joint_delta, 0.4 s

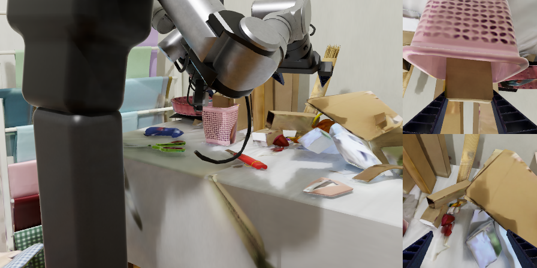R joints 0 -48 -14 -127 -50 60 -84, 446 -321 211, 81 21 -56, 25 -97 0, 103. L joints -99 19 -101 -93 39 80 141, 474 -36 142, 72 6 -69, -16 98 -9, 58. Camera -682 -868 350, 76 61 -22, 62 -78 0

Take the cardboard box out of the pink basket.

L466531528453534525513459
